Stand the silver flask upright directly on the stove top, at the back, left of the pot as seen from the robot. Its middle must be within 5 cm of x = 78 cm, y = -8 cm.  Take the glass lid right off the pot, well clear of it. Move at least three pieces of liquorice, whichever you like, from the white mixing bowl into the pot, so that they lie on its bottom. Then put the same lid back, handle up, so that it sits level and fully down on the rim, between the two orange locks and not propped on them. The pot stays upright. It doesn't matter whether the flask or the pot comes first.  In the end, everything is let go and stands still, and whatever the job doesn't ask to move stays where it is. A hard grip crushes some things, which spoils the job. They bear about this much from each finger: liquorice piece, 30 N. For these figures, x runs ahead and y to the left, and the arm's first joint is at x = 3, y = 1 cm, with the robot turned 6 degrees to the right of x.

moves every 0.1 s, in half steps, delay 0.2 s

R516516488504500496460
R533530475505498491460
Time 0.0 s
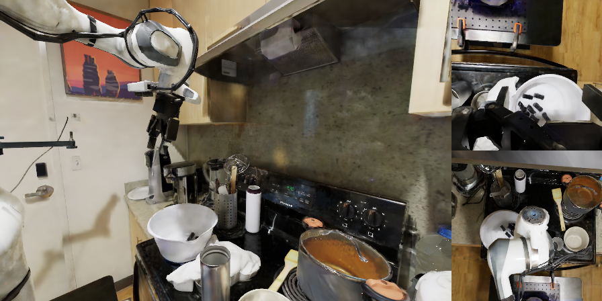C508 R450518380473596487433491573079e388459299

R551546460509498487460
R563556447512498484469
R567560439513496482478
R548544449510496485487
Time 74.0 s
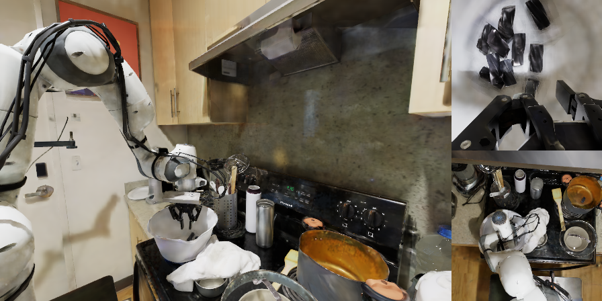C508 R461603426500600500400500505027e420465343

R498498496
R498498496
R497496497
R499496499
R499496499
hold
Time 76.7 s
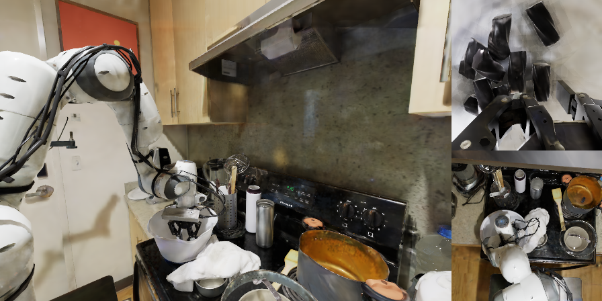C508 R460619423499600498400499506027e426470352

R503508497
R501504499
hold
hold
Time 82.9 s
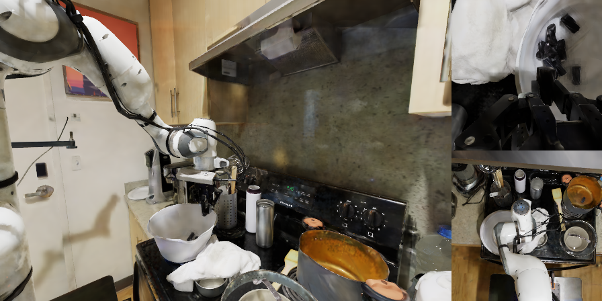C508 R485579413502600502407501537017e417460329

R577506486497522500500
R580506485497522500500
R584506487497524500500
R595504483497526500500
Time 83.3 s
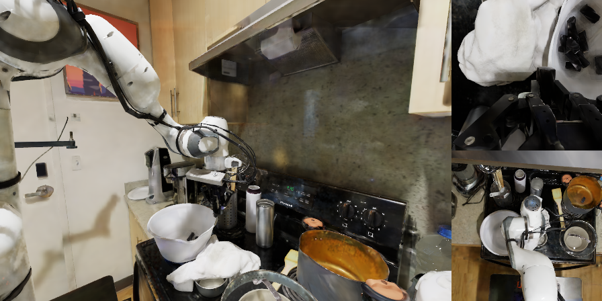C508 R496578409503600503413501548017e419460329

R579504487499522501500
R583506485499522501500
R587506484499524501500
R598504480499526499500
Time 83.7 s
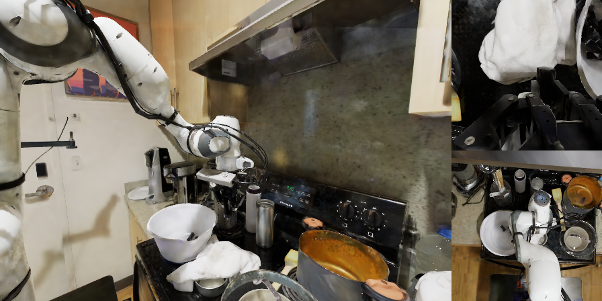C508 R507578405503600503418501557017e423462331

R580506485497520500500
R583506485497522500500
R586506485497524500500
R598506480499528499500
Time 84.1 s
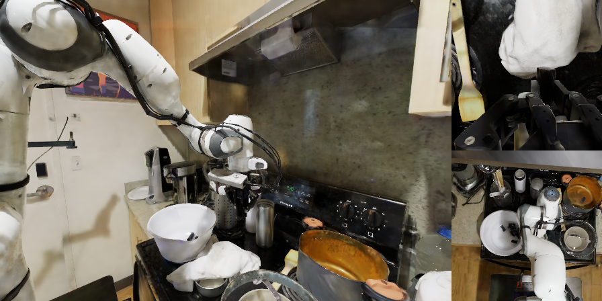C508 R518577401504600503424501566017e428463333

R581506484497522500500
R584508484497522500500
R590506483497524500500
R601506480497526500500
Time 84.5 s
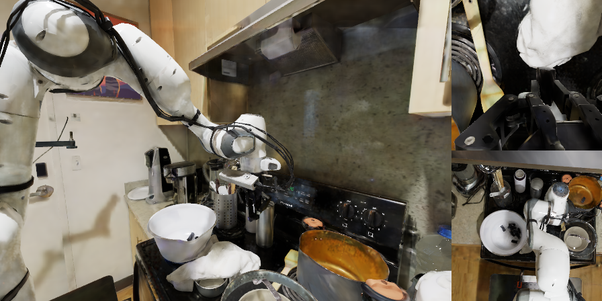C508 R528577398505600503432501573017e432465335

R583506485497520500500
R587508484497522500500
R591508482497524500500
R602506478499526499500
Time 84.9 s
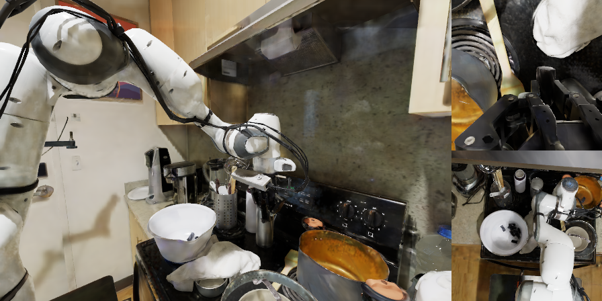C508 R539577394505600503440501580017e437468336

R584506484497520500500
R588508482497522500500
R593508483497524500500
R604506480499526499500
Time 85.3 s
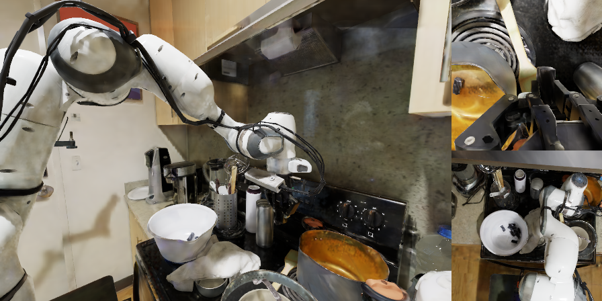C508 R550576390506600504449500586017e443472338

R586508485496520499500
R590512483496524499500
R593514483496526499500
R601514480499530499500
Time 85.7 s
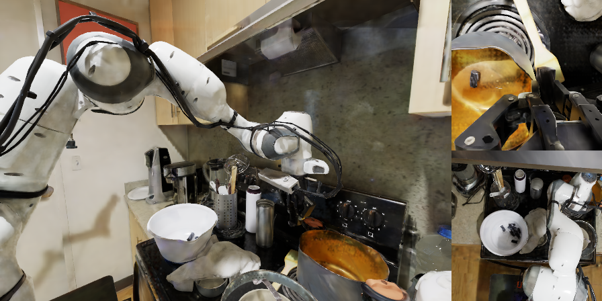C508 R560576387507600504457499590017e448476339

R606528477497530500500
R606542477497530500500
R591546485496524499500
R576566493494516500500
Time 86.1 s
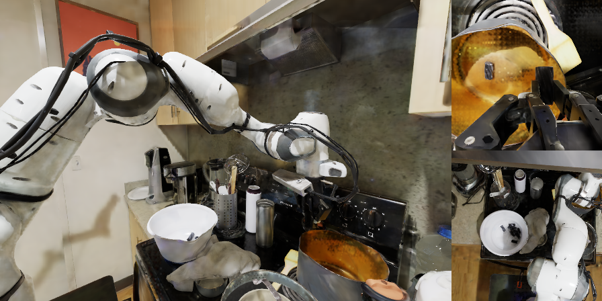C508 R572577382507600504471498596017e456483341

R562582496493510502500
R555594498493506502500
R545574500494504500500
R536578502
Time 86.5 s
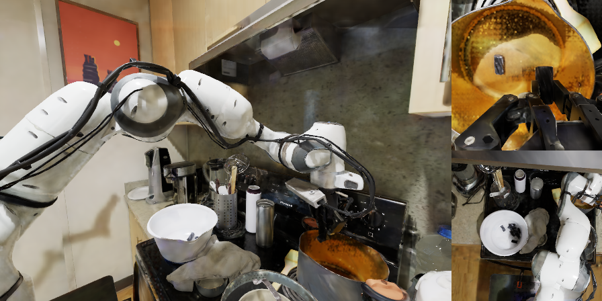C508 R581585379506600504478498598017e463492342

R529580507496502499500
R525592508496500499500
R525574511
R525576511
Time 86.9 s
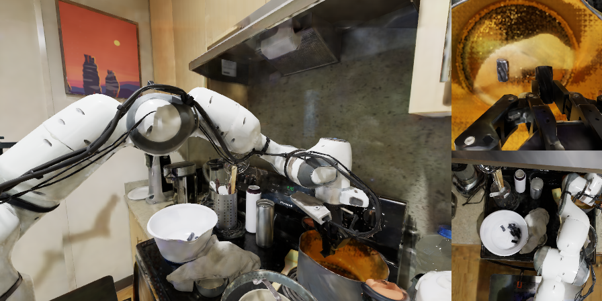C508 R583597378503600502480499598017e468500343

R526572510498500496500
R526568510
R525564508
R523556510498500496500
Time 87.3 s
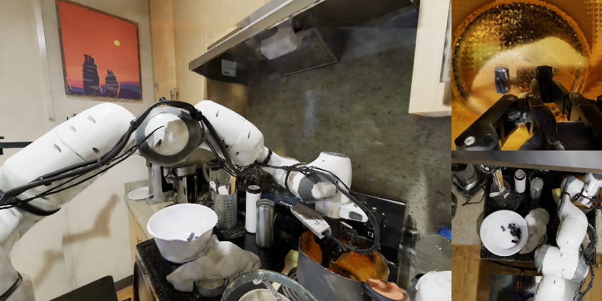C508 R583607378502600501480499598017e470505344

R522540511
R522534511
R522530511
R520530510
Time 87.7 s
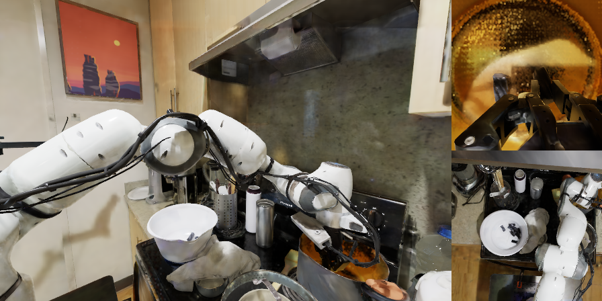C508 R584613378501600501480499598017e472509344

R520532510
R519534509498498496500
R519536509
R518532510
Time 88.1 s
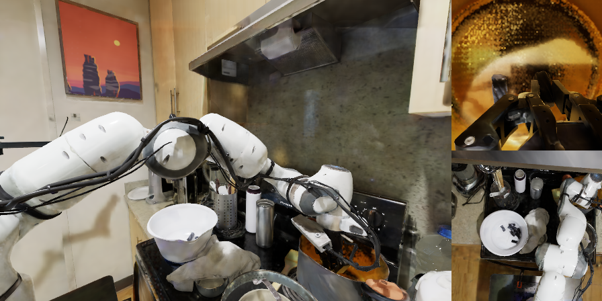C508 R584616378501600501480499598017e473511344

R518526510
R518522510
R515518510
R516516509
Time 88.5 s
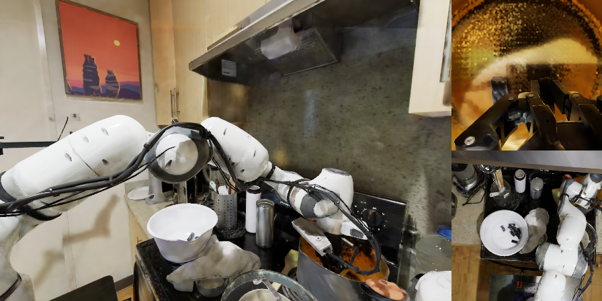C508 R584618378501600501480499598017e473513344

R516514509
R515512508
R510510506
R506506502
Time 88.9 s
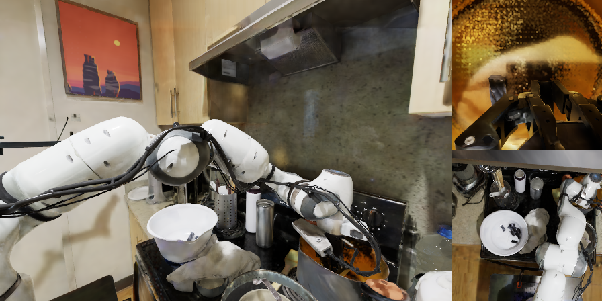C508 R585619378502600501480499598017e474514345

hold
hold
hold
hold
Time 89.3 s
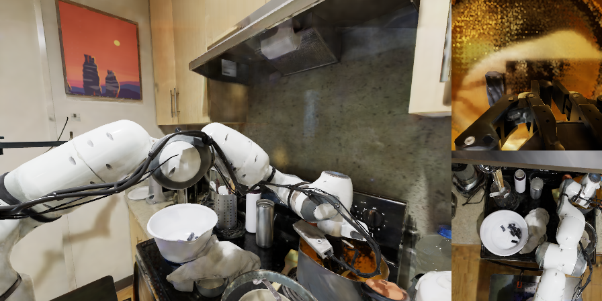C508 R587620379503600501479500598017e474516345

hold
R499498499499500501511
R499498499499500501511
R499498499499500501509
hold
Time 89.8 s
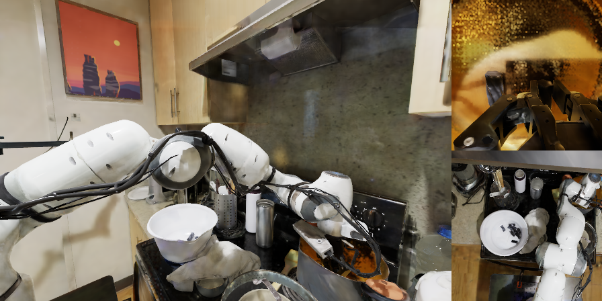C508 R587620379503600501479500598023e474516345

hold
R497498497
R497500497
R497500497
R497500497
hold
R500474497
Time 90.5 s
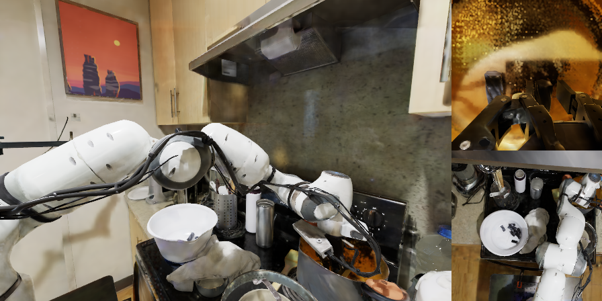C508 R586620379503600501479500598028e474516345

R500450497500502497500
R500408497
R496370496501502496500
R487342497
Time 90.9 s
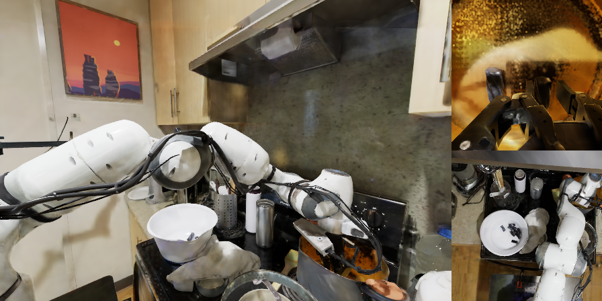C508 R587619379503600501479500598028e474516345

R479330497501502496500
R451338502
R425354506500502497500
R399396512500512500500
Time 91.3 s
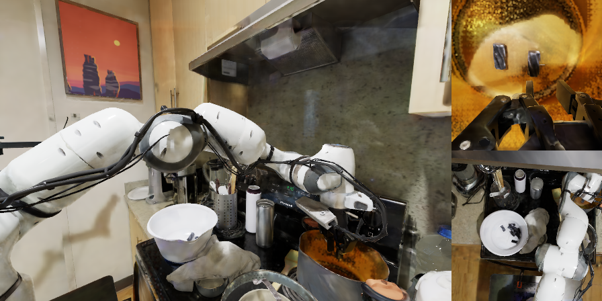C508 R590600380507600501479500598028e472508344

R380432514500524500500
R383462511500528500500
R382486510501528499500
R380498508501528499500
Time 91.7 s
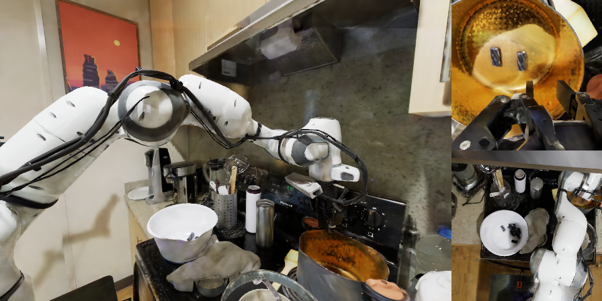C508 R581579384509600500485501599028e462492344

R377502509503528497500
R398500503503520497500
R396498506503520497500
R393498506503520497500
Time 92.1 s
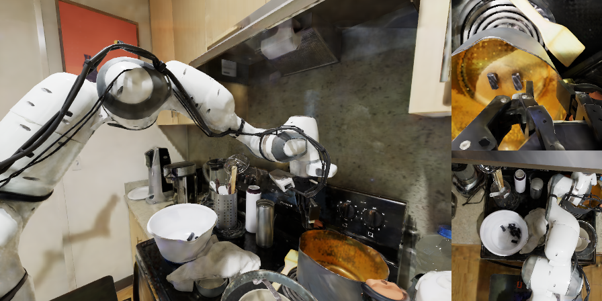C508 R568579388509600498499502600028e453483346

R384500510504524496500
R403500507504518496500
R397500507504518496500
R393500509504520496500
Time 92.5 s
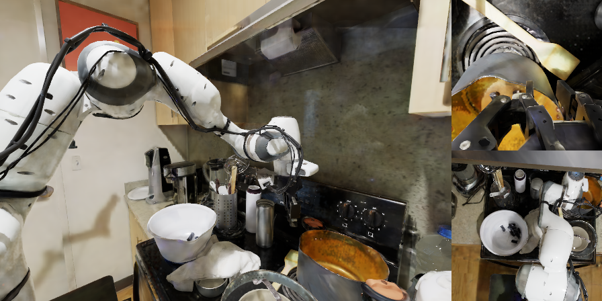C508 R558579390509599496508503600028e446477345

R385500512504522496500
R401500509504516498500
R399500509505518497500
R396500509505520497500
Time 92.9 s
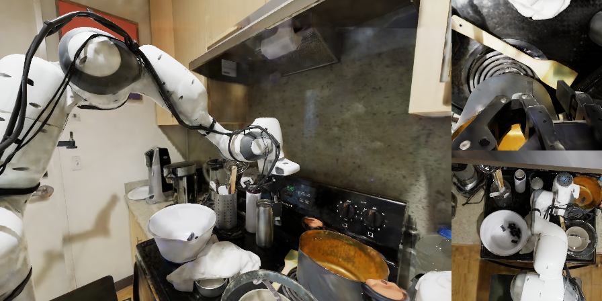C508 R545579394510599494520504598028e438472344

R386500511504522496500
R403500510505516497500
R399500512505516497500
R397502510505518497500
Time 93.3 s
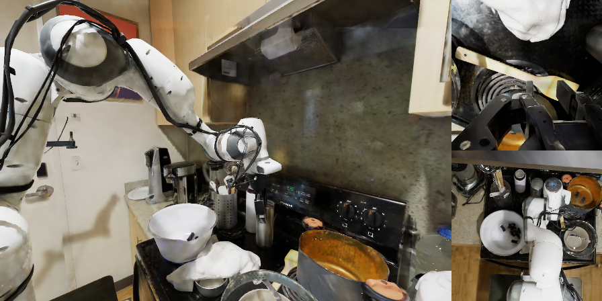C508 R534579397511599492530504595028e432468342

R387502512505522497500
R404502508505516497500
R400502510507516498500
R396502512507518498500
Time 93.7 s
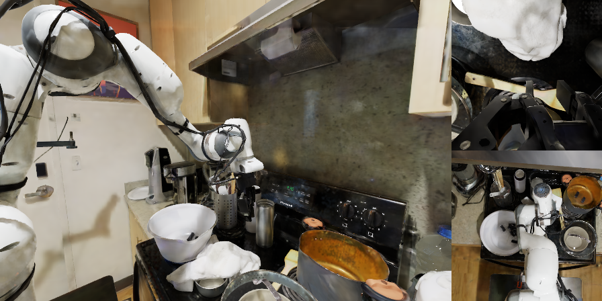C508 R524579399511599491539504592028e428465339

R386504514507520498500
R402504511507516498500
R397508513505522497500
R395512513505528497500
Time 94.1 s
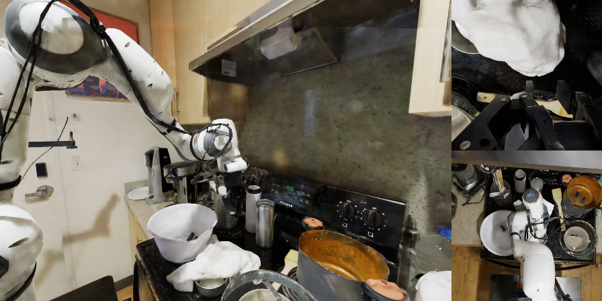C508 R512579403512599489549504587028e423463337

R399514512504528498500
R395526513506522500500
R394536510504518501500
R390546509504516501500
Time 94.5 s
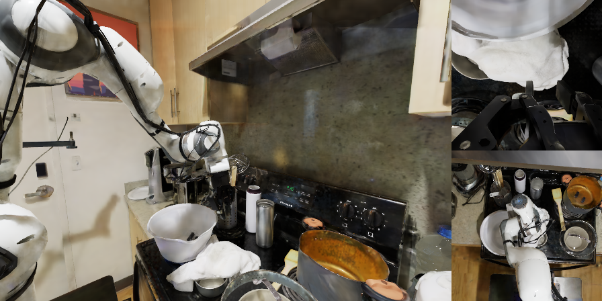C508 R501581406513598488561502579028e420462335

R411536507504512501500
R420544506506512500500
R432546504506512500500
R438552504506512500500
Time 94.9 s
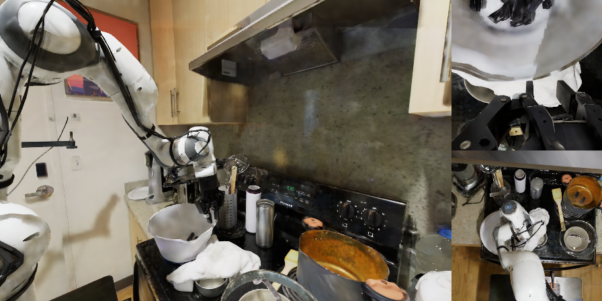C508 R491586408512598486567503574028e418461336

R442552505506510500500
R448548504506508500500
R459536504506504500500
R463532502504504501500
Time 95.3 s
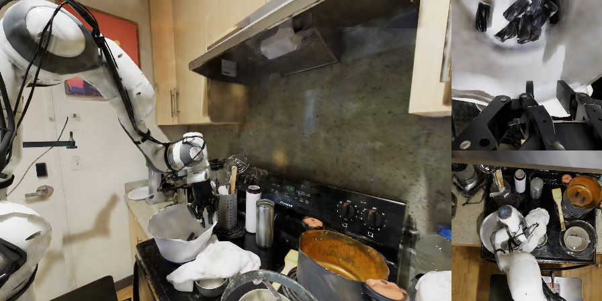C508 R484591409511598486573502569028e418462337

R466528502
R466528502504502501500
R463528502504502501500
R463528502504502501500
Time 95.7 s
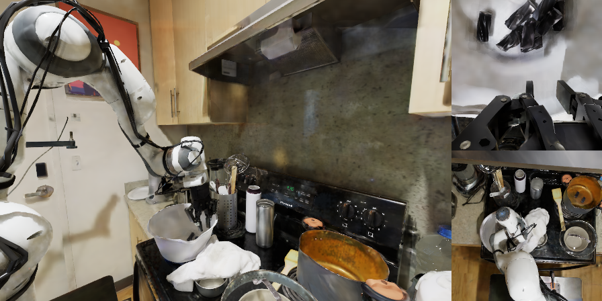C508 R482595410511598485575502566028e418463339

R463528502504502501500
R466526502
R469520499
R472516499
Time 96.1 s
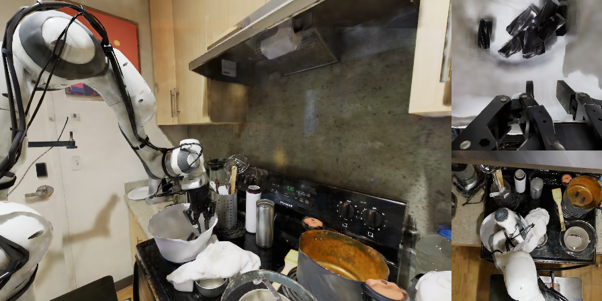C508 R480597411511598484577502564028e418463341

R473512497
R474510499
R474510499
R474510499
R476508497
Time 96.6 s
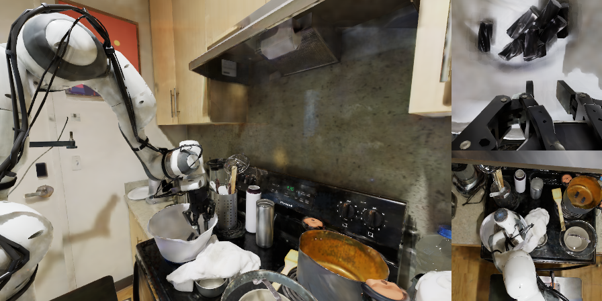C508 R480599411511598484577501564028e418464342

R483504495
R490496496
R496492496
R499490499
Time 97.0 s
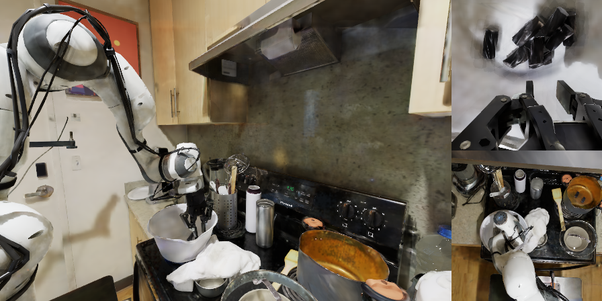C508 R477601411511598486576501564028e418464342

R500492497
hold
hold
hold
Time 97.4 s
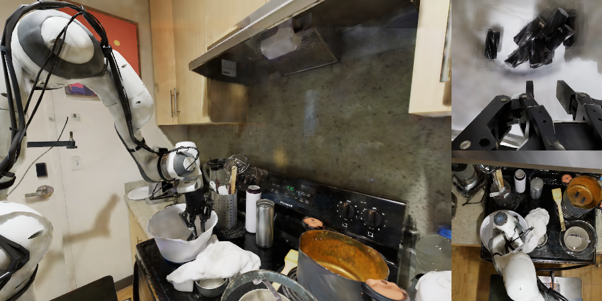C508 R476600411511599487576500564028e418463341

R501504499
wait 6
R498522506499498499500
R489542512499496499500
R491540513
R491548516
R493546517501496499500
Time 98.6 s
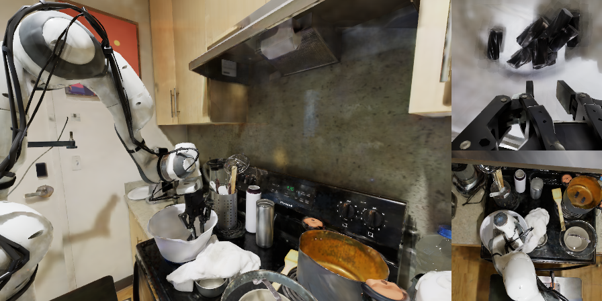C508 R476601410510599486576501565028e418463341

R495536517
R497534516
R500532516
R501530514
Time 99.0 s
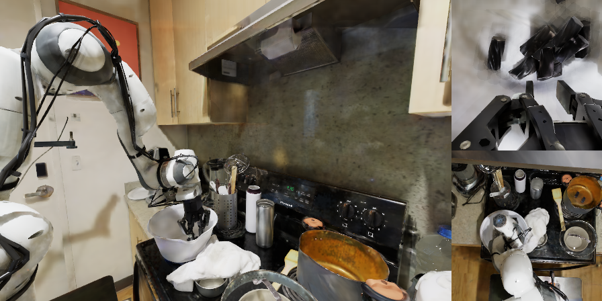C508 R474608411510598486575502566028e419465346

R501524514
R501522514
R501520514
R502522515
